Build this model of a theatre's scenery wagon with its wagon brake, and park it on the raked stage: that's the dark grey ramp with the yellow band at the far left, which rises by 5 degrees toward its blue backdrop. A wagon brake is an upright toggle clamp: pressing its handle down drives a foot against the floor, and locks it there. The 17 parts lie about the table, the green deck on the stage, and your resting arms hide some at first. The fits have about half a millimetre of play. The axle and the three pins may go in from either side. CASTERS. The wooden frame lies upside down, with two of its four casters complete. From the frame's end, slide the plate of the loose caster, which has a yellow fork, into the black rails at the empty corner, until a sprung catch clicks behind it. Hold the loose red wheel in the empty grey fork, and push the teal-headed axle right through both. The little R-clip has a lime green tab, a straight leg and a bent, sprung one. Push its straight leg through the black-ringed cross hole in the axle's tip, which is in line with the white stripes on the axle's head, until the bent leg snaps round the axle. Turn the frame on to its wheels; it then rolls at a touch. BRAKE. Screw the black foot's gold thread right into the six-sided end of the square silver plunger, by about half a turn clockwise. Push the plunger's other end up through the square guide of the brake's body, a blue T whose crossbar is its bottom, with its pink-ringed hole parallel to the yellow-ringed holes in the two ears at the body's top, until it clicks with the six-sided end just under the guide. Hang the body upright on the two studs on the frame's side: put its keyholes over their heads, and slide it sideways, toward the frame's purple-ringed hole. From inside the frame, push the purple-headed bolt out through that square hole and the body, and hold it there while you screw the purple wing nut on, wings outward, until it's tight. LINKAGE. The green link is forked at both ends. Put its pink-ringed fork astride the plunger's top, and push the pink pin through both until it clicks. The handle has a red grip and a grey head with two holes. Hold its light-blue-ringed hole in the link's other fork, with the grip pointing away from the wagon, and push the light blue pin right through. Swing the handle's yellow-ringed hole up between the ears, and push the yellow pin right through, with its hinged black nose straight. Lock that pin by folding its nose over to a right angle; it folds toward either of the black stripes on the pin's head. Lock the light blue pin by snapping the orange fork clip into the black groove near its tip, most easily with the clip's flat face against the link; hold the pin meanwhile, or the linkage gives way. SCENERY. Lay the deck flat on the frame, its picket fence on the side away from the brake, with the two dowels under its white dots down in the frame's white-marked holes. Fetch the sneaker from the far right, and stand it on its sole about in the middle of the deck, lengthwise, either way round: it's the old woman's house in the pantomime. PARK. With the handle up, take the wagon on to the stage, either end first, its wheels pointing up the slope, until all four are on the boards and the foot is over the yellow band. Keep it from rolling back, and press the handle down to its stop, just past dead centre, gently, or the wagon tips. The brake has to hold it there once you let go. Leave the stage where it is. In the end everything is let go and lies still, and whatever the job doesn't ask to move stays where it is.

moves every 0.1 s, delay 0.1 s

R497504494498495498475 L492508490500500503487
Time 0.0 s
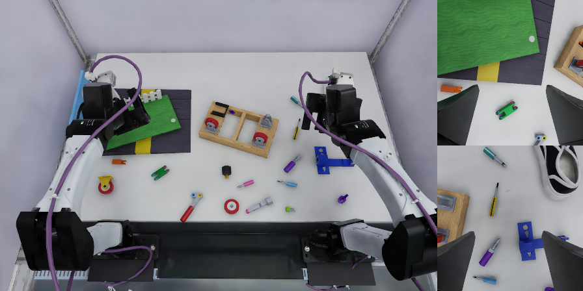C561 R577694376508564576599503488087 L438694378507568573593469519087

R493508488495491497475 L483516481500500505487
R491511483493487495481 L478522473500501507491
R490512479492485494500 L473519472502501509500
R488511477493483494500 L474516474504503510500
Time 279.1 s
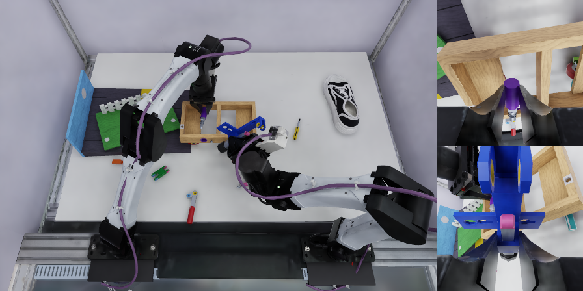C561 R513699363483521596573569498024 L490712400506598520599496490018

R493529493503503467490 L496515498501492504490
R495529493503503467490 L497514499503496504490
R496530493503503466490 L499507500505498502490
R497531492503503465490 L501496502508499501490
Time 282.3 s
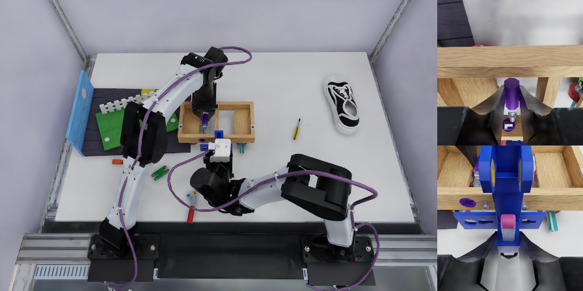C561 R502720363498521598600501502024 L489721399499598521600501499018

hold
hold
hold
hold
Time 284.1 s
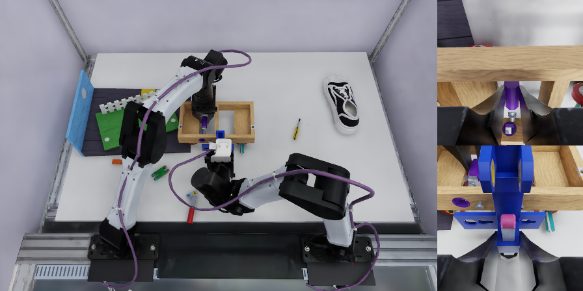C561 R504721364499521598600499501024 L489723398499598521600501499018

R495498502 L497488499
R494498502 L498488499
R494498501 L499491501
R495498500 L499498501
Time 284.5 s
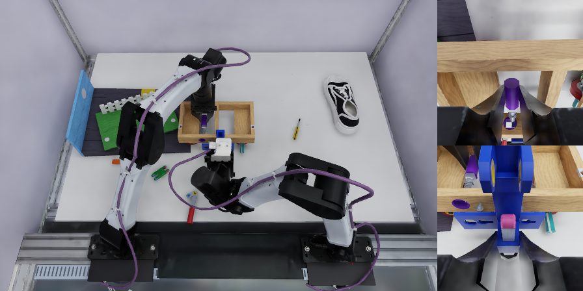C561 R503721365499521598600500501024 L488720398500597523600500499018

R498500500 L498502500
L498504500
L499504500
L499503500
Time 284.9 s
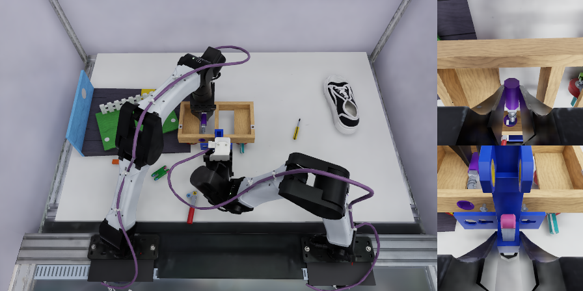C561 R502721365498521598600501502024 L488719398500597523600500499018

L500503500
L500503499
L500503500
L500503500
L500502500
L500502500
L500502500
L500502500
L500502500
L500502500
L500502500
L500502500
L499502500
L498502500
L498503500
L498502500
L498503500
L498502500
L498502500
L498502500
L499502500
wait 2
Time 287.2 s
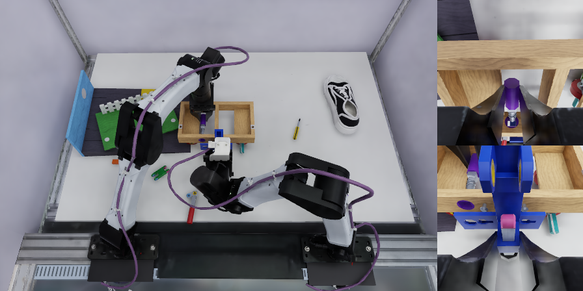C561 R502721365498521598600501502024 L488719398500597523600500500018

hold
R500500500501501500490 L500500498
R500500501 L500501496
R500500502 L499500495
R500499503 L500497494
R499498504 L500494494
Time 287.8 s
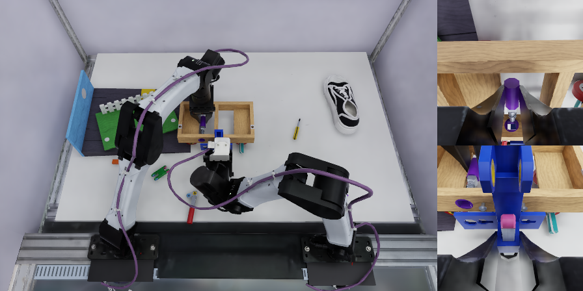C561 R502721365498521598600500502024 L487722397500598522600500500018

R499497504 L500491493
R498497503 L500488492
R497497502 L500484491
R497497502 L500483491
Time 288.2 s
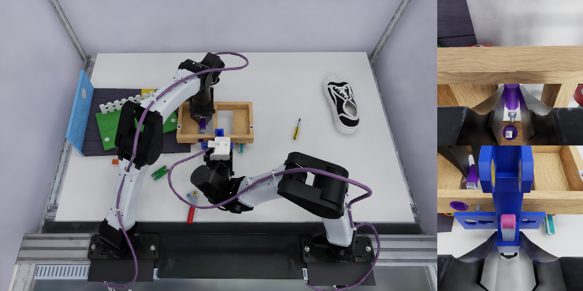C561 R503721365499521598600499501024 L487724397500598522600500500018

R497497502 L499483491
R497497502 L499483492
R497497501 L499483492
R498497501 L499484492
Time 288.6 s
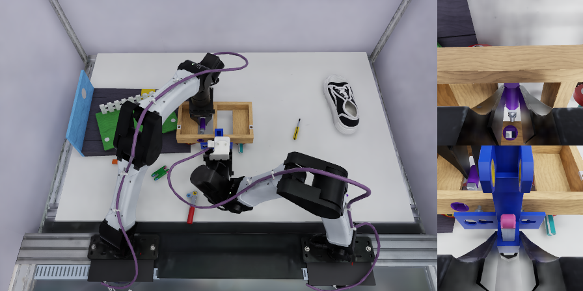C561 R502721366499521598600500501024 L487724397500597522600500500018

L500484492
L500484493
L501488494
L501494494
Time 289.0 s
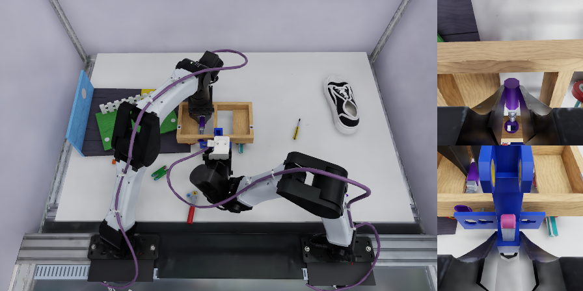C561 R502721366499521598600501501024 L486720396500597524600500500018

L502500497
L502503501
L501503503
L501503503
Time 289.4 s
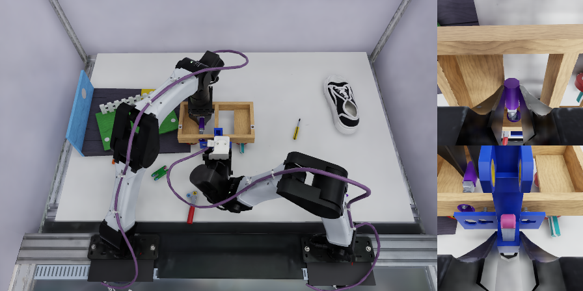C561 R502721366499521598600501501024 L487719394500597522600501500018

L501503503
L501503503
L501503503
L501502503
L501502503
L502502503
L502502503
L502502503
L501502503
L501502502
L501502502
L501502501
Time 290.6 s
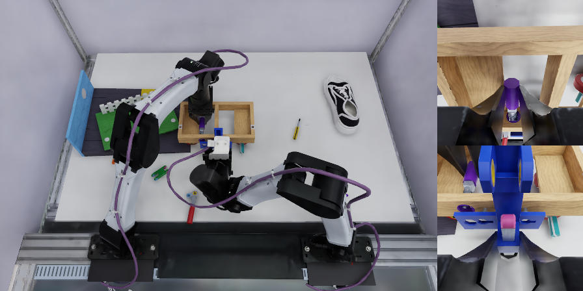C561 R502720366499520598600501501024 L487719395500597523600500500018

L500502501
hold
hold
hold
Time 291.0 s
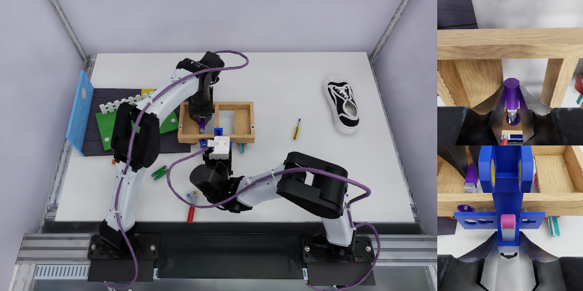C561 R502720366499520598600501501024 L487720395500597523600500500018

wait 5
R501500500
hold
hold
hold
hold
R501500501
R502500502
R502500501
hold
hold
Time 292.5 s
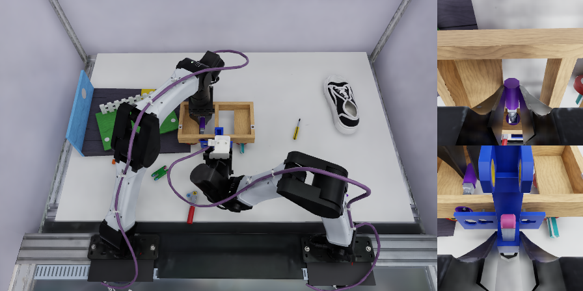C561 R502720366499520598600501500024 L487720395500597523600500500018

hold
R500500501
R500500502
R500500503
R499500504
R498500505
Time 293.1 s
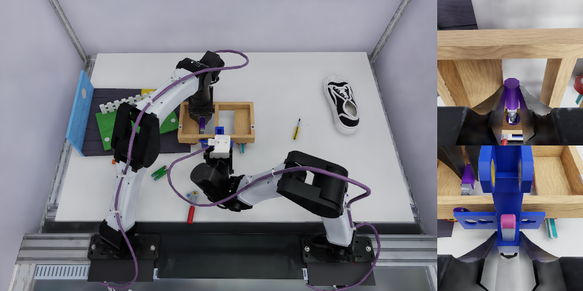C561 R503720367500520598600500500024 L487720395500597523600500500018

R497500506
R497501507
R497501508
R497501507
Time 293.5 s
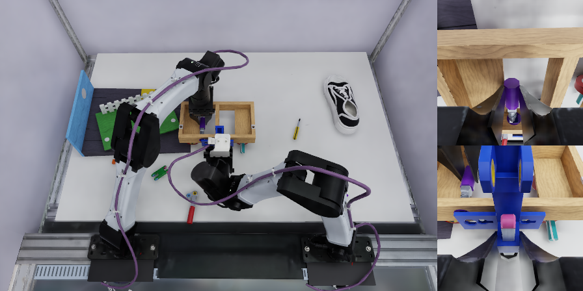C561 R503720368500520598600499500024 L487720395500597523600500500018

R497501506
R497501504
R497501504
R497501504
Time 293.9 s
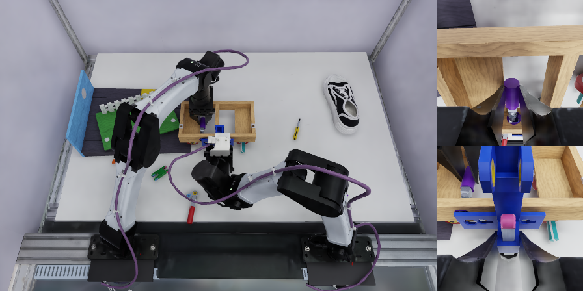C561 R503720368500521598600499501024 L487720395500597523600500500018

R497501504
R497501503
R497500501
R497500499
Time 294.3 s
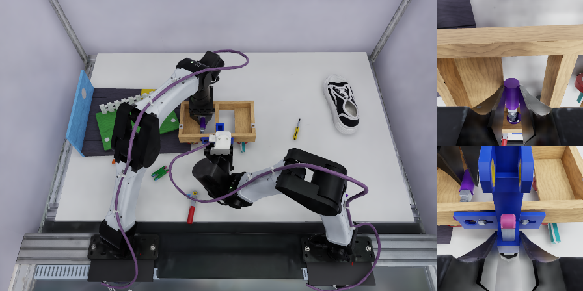C561 R503720370500520598600501500024 L487720395500597523600500500018

R497500498
R497500498
R497500498
R497500498
R498500498
R498500498
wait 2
R500501500499499500490
R500501500499498500490
R499501500 L500500499
R497500500 L501500499
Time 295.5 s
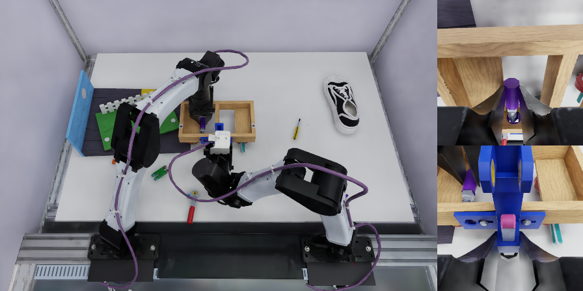C561 R502720370499521598600501501024 L487720395500597523600500500018

R496500499
R495500500 L501500500500499500490
R494500500500499500490
R493501500 L501499501
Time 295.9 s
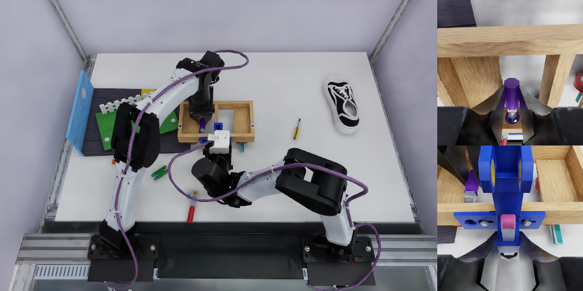C561 R501720370498521598600502502024 L487720395500597523600500500018

R493501499 L502499501
R492500499500499501490 L502499501
R491500498 L502501501500499499490
R491500498 L502502500
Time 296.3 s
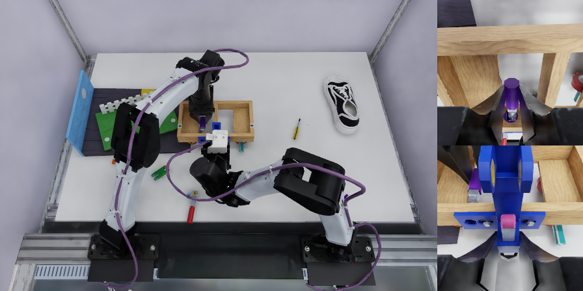C561 R500720370498521598600501502024 L487719395500597523600500500018

R492500498 L502502500
R494500498 L502502500
R496500498 L503502500
R496500498 L503502500
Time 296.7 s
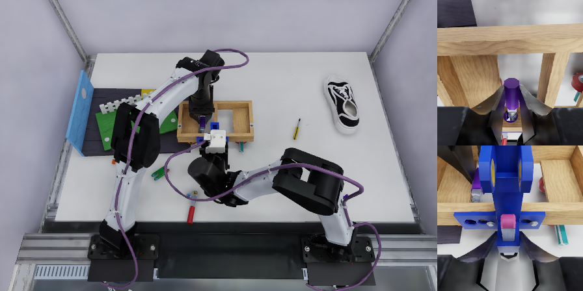C561 R499720370497521598600501502024 L487719395500597523600500500018

R499500499500500500490 L500502500
R502501500 L498502500500499501490
R502501500 L498502500
R502501499 L498502499
R502501499 L498502499
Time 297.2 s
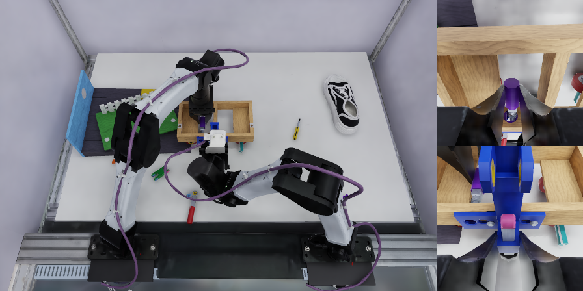C561 R499720370498521598600501502024 L487719395500597523600500500018

R502501499 L498502499
R502501499 L498502499
R502501499 L498503499
R502501500 L498503499
R502501499 L499502499
R502501499 L499502500
R502501499
R502501499
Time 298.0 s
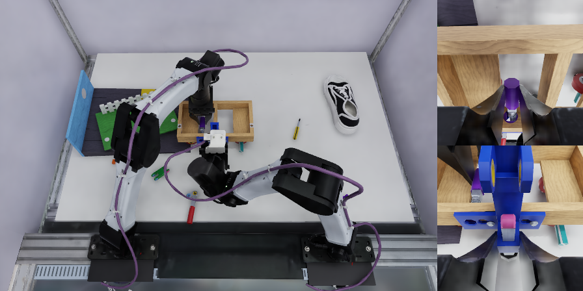C561 R499720370498521598600501502024 L487719395500597523600500501018

R502501499
hold
hold
hold
